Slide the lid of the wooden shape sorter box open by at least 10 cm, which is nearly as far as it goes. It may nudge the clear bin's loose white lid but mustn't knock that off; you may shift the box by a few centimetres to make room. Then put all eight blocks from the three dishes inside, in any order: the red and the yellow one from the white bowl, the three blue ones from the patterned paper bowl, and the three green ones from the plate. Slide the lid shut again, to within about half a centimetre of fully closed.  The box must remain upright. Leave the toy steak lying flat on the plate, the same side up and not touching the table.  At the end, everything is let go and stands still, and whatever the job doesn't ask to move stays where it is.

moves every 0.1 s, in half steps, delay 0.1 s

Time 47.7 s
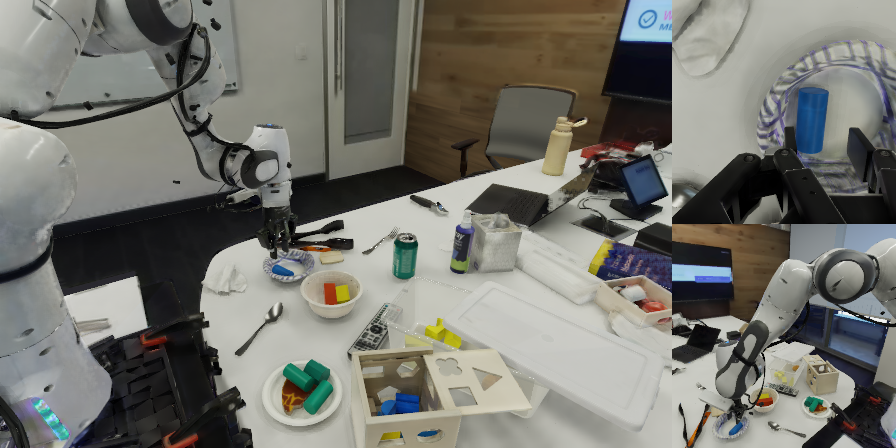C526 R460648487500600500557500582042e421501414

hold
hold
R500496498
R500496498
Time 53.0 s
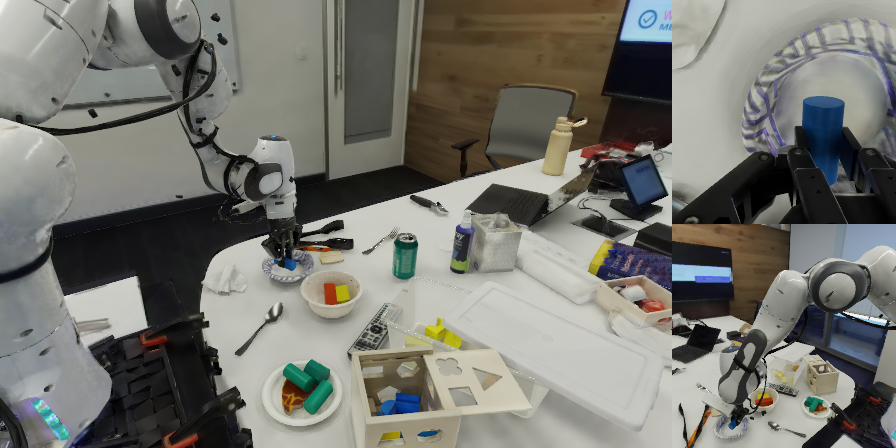C526 R464652486502600502559498581025e423503415

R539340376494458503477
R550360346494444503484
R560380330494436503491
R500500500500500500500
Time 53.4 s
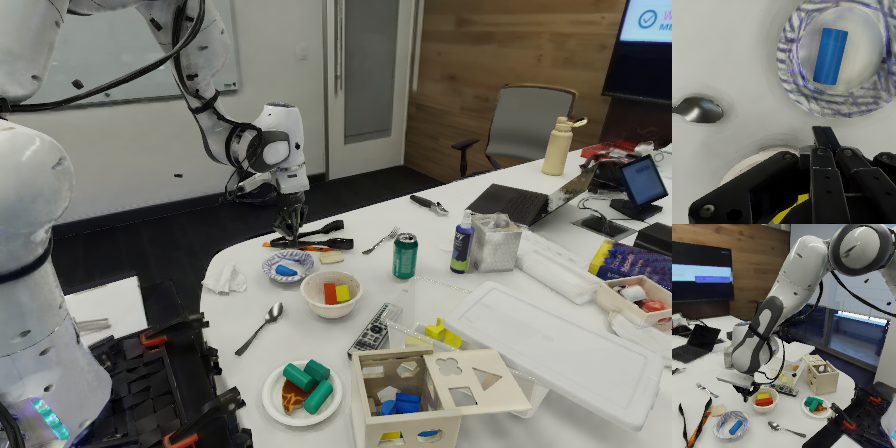C526 R473631472502600501541498591001e424486404

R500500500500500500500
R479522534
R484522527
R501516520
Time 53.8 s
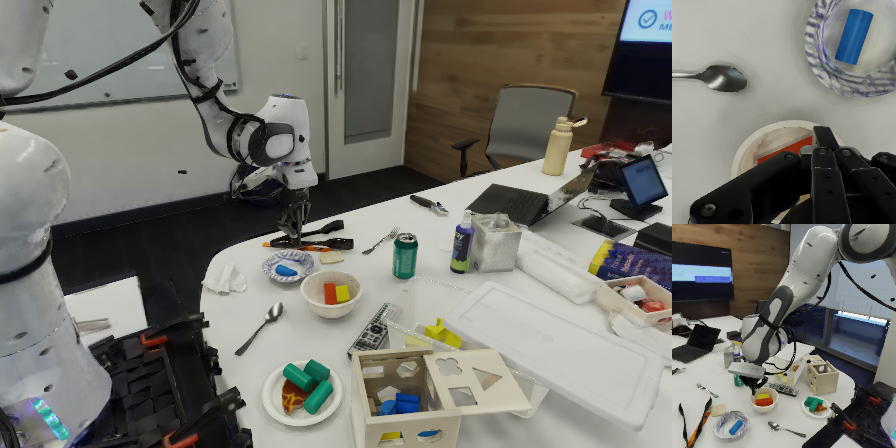C526 R474628467500600501536499593001e426480398

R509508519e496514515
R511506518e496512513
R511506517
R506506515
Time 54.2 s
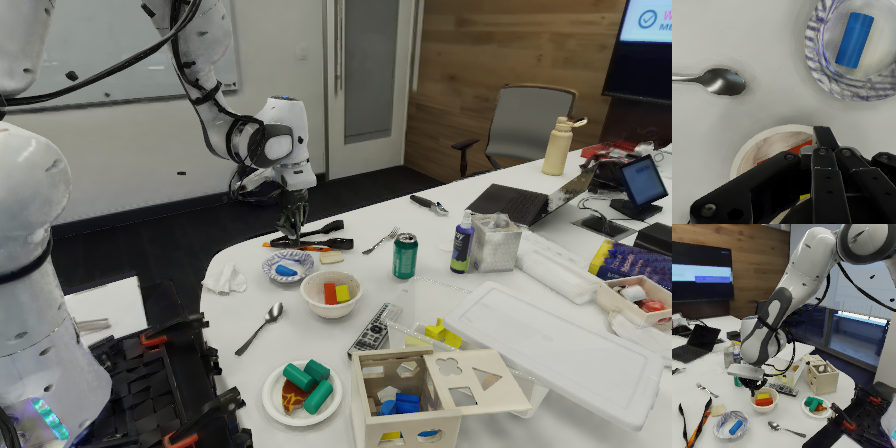C526 R474628468501600501536499593001e426481399

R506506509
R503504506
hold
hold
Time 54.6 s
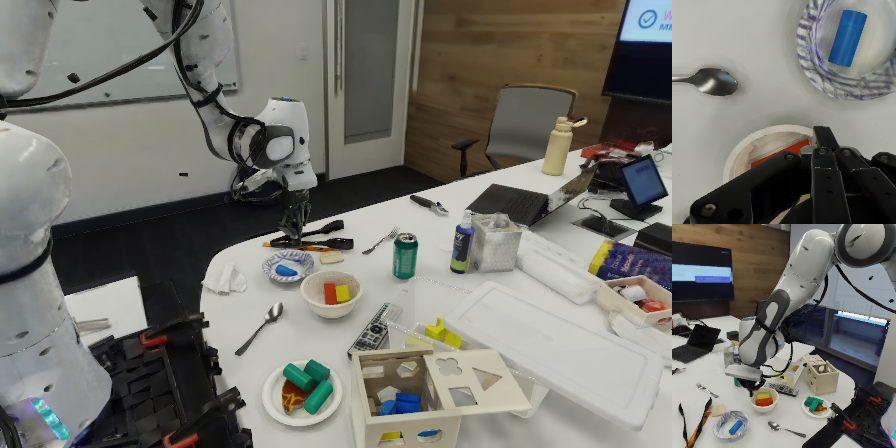C526 R474629469502600501537498593001e425483401

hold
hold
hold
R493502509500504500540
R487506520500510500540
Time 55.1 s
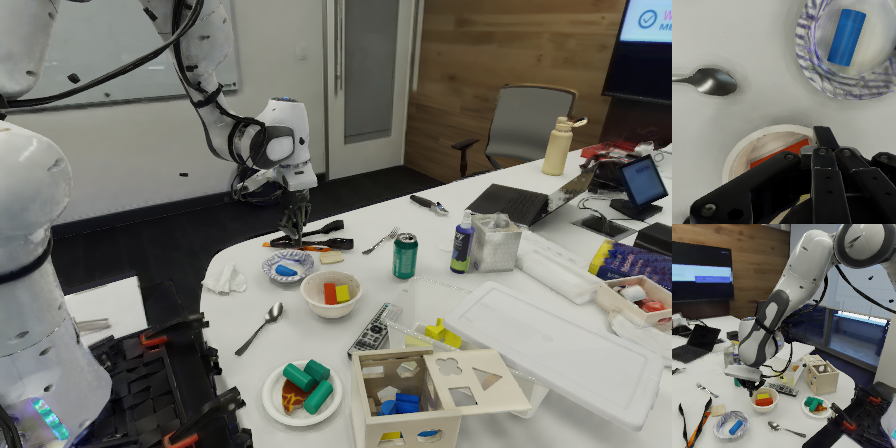C526 R475629469502600501538498593002e425483401

R475526547498528500538
R466544568496546503528
R460572581496538503518
R461592585496526503509
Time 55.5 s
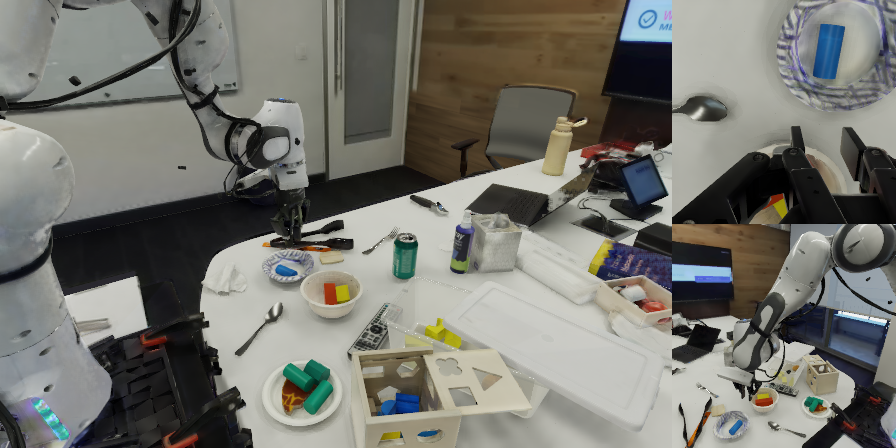C526 R471632476502600502551498586037e423487404

R473598571496512501500
R481596560496506503500
R490574542
R495554533
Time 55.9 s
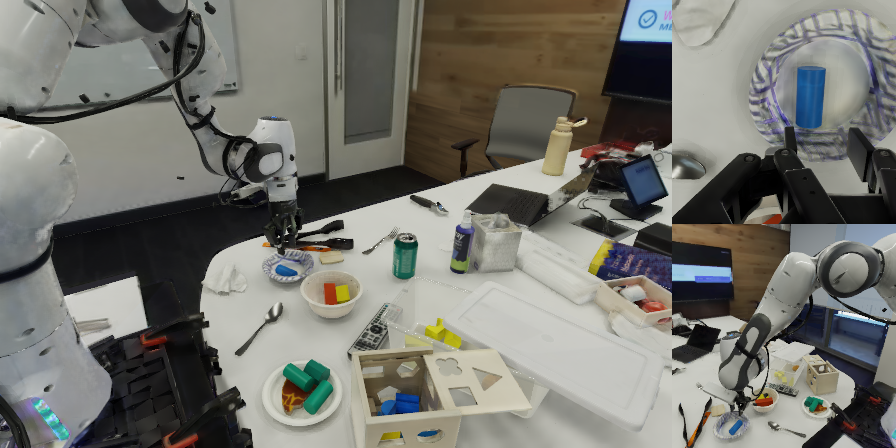C526 R465644486502600501557498582042e420498413

R497530521
R498514512
R495504507
R494500503
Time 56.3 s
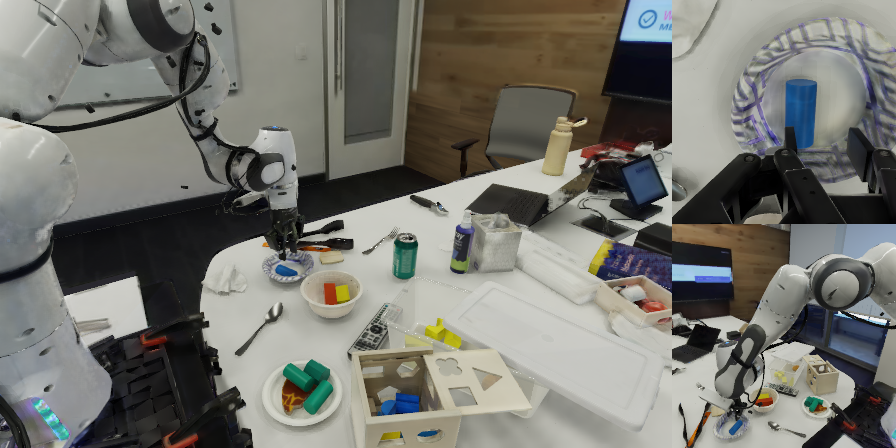C526 R466649489503600501557498582042e421504416

R494500499
R493502497497502505500
R495502497
hold
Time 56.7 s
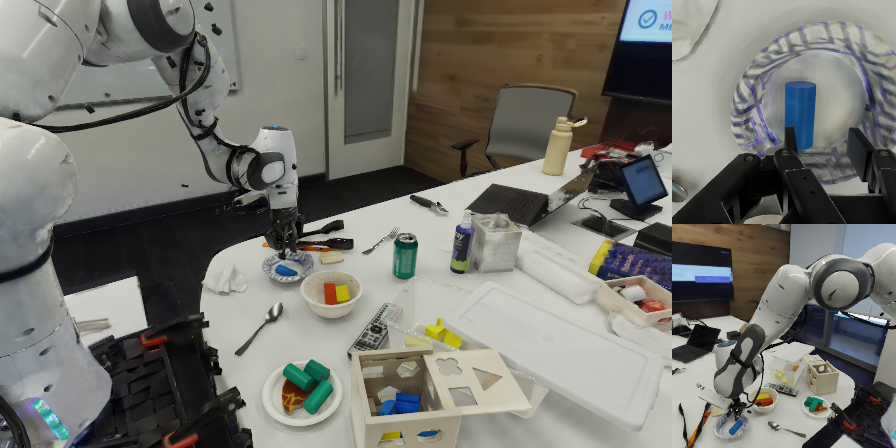C526 R465649489502600500557499582042e421504416

hold
hold
hold
hold
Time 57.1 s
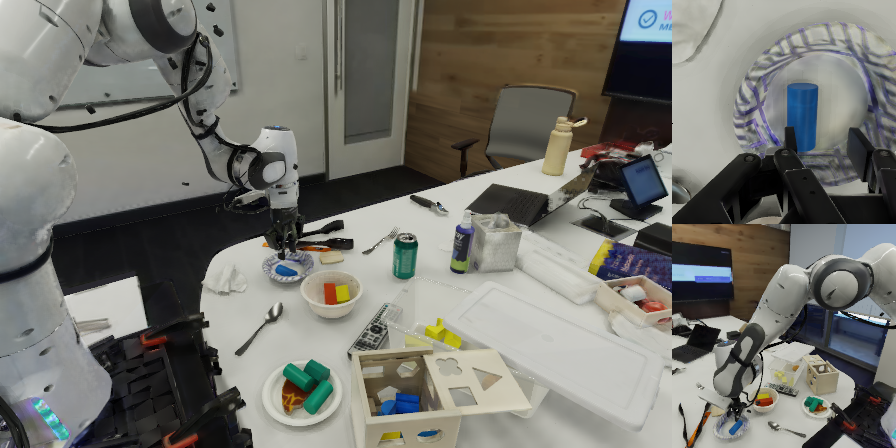C526 R465649489501600500558500581042e422504416

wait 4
R502512500
R504524499
R504548501
R507566503
R507570505
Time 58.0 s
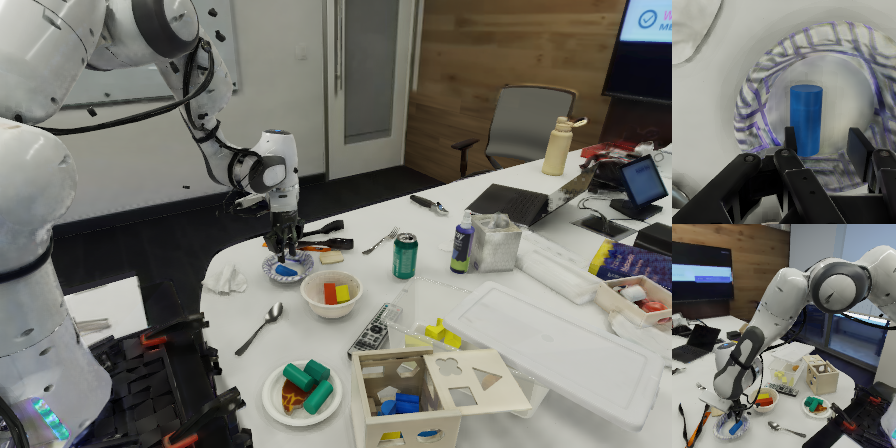C526 R465653488500600499558501581042e422507416

R509566507
R510552511
R508540513506500497500
R506520509506500497500
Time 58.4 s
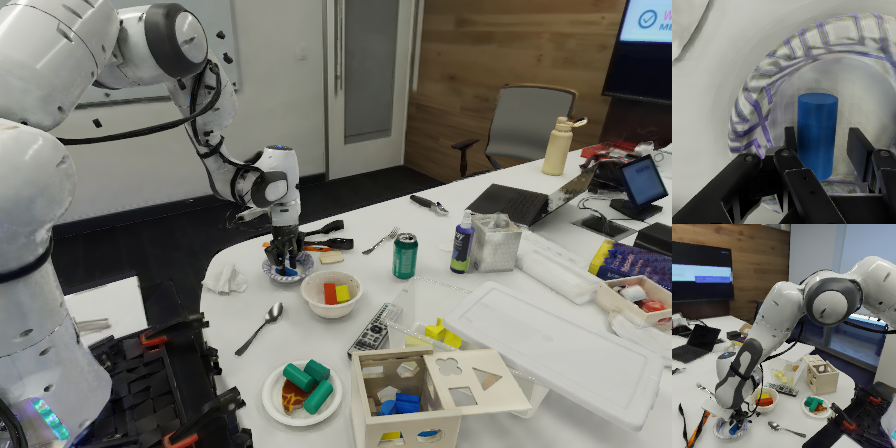C526 R465662487500600497558502582042e423514418

R501506504506502497500
R500498502506502497500
R502496502506502497500
R502496502
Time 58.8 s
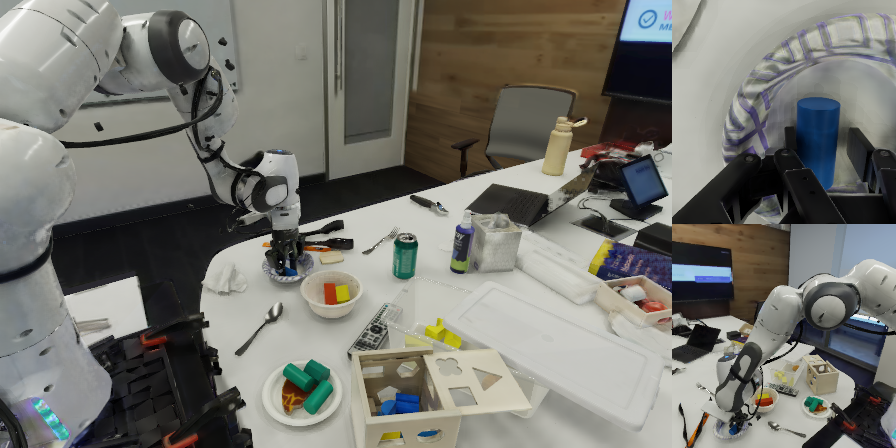C526 R465664488500600498558502582042e424516419

R502496500
hold
hold
hold
R497498496
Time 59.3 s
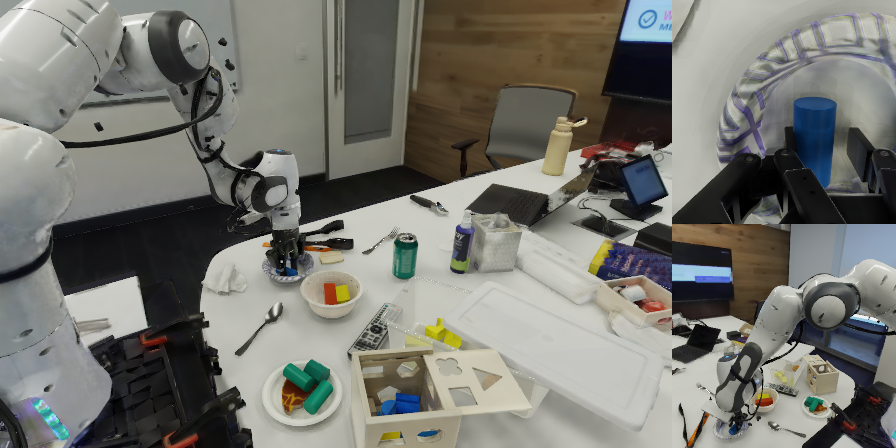C526 R465664488501600499558500581042e424516419

R495496497
R495494497
R498494498
R498492498
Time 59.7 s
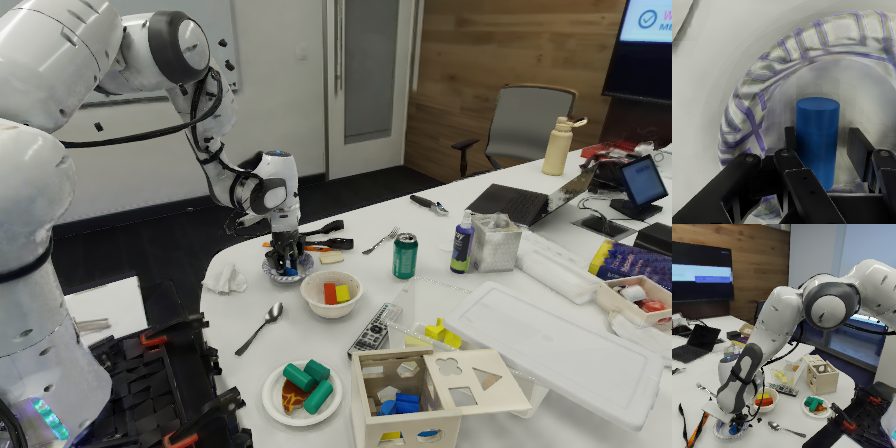C526 R465665488502600500559499581042e424515419

R498492498
R498494498
hold
hold
